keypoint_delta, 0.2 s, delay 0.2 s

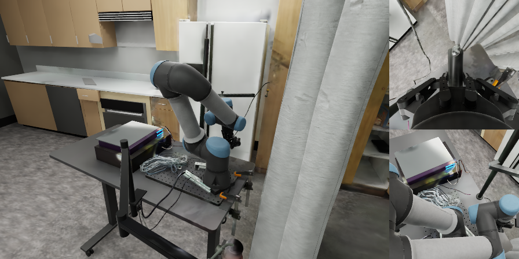R 219 651 1229, 16 98 8, 44 0 -90, 37. Camera 746, 0 41 91, 100 0 0

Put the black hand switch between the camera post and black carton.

R457497512511501470483501539
